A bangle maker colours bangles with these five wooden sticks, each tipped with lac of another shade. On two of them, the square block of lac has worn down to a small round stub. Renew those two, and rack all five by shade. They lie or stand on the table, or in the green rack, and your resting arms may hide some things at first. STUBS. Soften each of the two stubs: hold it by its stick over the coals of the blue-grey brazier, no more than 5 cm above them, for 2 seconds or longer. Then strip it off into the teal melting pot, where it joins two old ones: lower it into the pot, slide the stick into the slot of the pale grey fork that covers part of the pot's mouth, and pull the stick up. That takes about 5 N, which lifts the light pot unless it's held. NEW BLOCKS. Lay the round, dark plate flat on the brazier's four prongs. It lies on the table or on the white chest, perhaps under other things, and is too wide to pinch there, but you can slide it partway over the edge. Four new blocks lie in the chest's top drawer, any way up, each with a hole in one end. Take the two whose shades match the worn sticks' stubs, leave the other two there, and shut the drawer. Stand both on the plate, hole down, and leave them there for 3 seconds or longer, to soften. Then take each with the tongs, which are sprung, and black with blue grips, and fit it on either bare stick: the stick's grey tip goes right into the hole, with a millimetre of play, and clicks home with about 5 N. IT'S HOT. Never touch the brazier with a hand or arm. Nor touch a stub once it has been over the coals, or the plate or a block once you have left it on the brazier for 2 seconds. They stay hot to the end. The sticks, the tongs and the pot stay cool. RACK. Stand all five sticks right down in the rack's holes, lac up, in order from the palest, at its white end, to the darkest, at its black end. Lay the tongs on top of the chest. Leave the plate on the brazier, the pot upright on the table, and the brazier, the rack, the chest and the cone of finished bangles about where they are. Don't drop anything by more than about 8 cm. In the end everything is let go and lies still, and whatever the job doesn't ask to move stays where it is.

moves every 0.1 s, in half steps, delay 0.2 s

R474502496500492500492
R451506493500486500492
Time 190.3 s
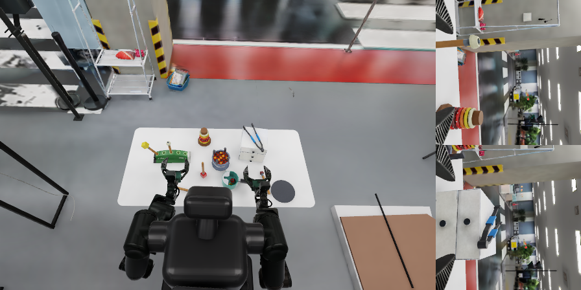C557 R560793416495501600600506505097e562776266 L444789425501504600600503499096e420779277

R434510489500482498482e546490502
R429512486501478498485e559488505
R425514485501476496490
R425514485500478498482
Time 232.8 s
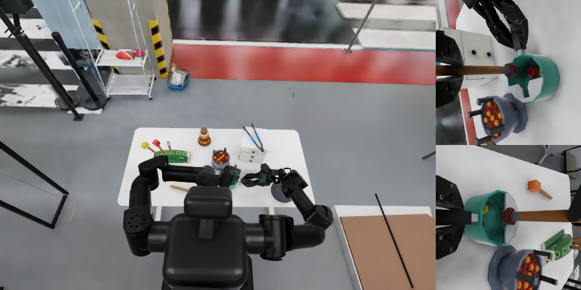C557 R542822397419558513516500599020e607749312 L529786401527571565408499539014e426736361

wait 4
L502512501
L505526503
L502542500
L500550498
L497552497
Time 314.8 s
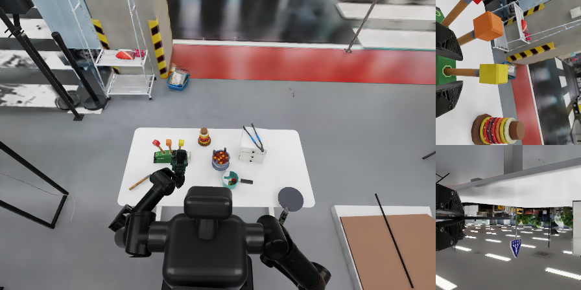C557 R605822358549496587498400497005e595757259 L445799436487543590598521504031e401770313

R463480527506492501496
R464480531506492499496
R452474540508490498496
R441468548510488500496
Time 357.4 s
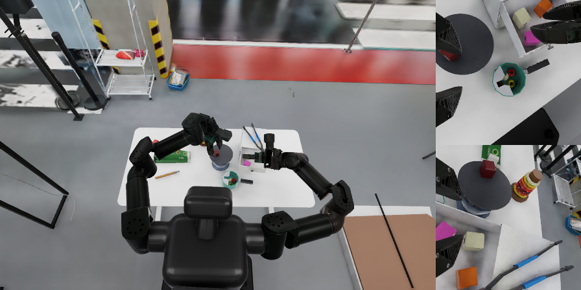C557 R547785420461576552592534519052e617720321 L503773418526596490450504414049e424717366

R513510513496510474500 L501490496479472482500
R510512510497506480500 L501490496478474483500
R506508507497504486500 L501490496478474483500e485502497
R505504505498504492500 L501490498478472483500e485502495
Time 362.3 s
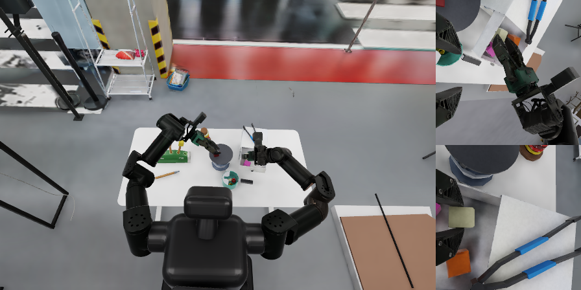C557 R551800428487586548599510509031e607727334 L507764413581554477511447416049e418732361

R501442506
R500438510
R502440510
R489454507516498498490
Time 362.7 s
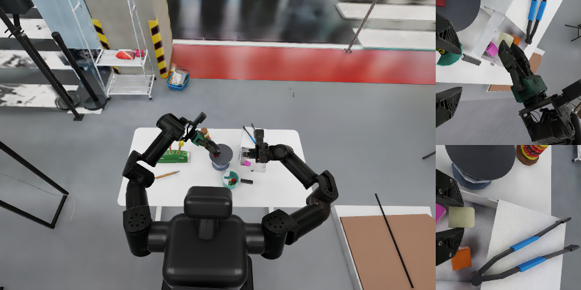C557 R551791427486587548599510509031e609725333 L507764413581554477511447416049e418732361

R475466506530498497490
R457482491534496498490
R451486485537494500490
R448490477537494500490
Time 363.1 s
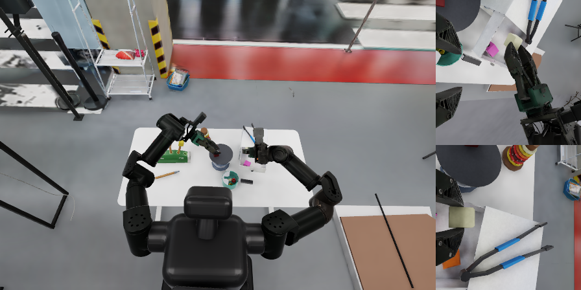C557 R548783429488579561599507511031e611724330 L507764413581554477511447416049e418732361

R447492473535496500490
R446494469535496500490
R450494469535496500490e497544470
R450494462535496500490e493548471
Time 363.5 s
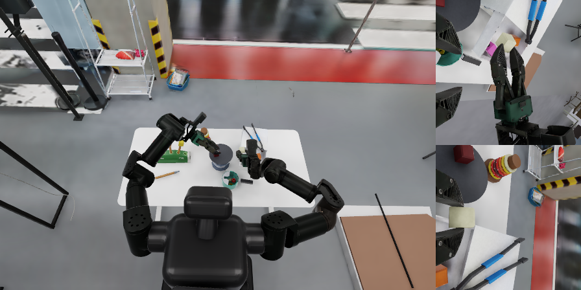C557 R538779426487558580599502515031e614729323 L507764413581554477511447416049e418732361

R450492462535496502490
R451492458533496503490
R458492458530498503490
R470498470517498504490
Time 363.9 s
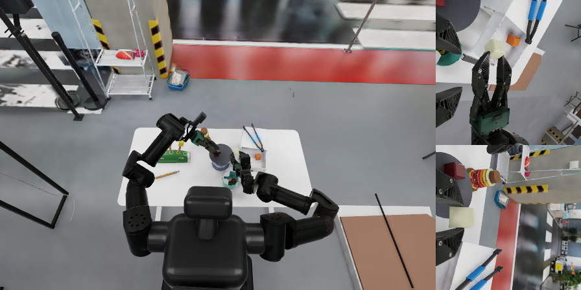C557 R529776421485533593598496517031e612737317 L507764413581554477511447416049e418732361

R478498476515500503490
R482488484518500500490
R479494480513500501490
R489492486511500502490
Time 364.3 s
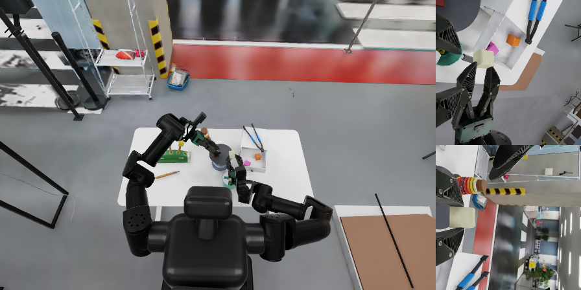C557 R523774415483517597598494518031e610743315 L507764413581554477511447416049e418732361

R490492490508500500490
R492496494508500500490
R492492492508500500490
R494494491508502500490
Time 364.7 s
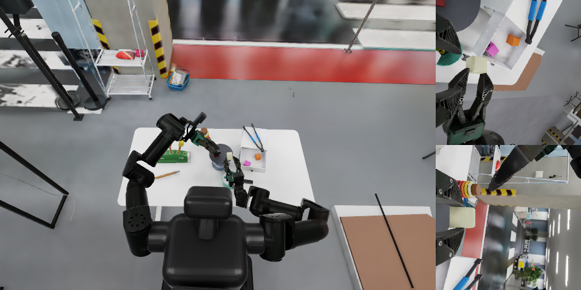C557 R520772412483510598598493518031e609746314 L507764413581554477511447416049e418732361

R492492492508500500490
R492496494506500501490
R498496499
hold
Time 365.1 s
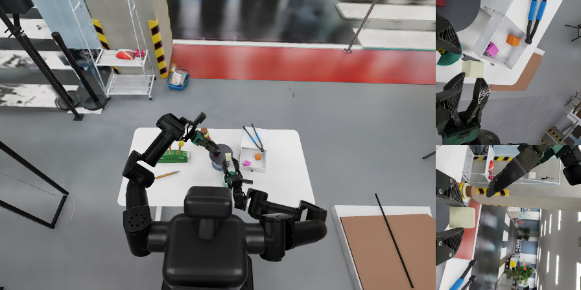C557 R519772410483505598598492518031e607748314 L507764413581554477511447416049e418732361

R503496503
R503496503
R500496502
R500496502
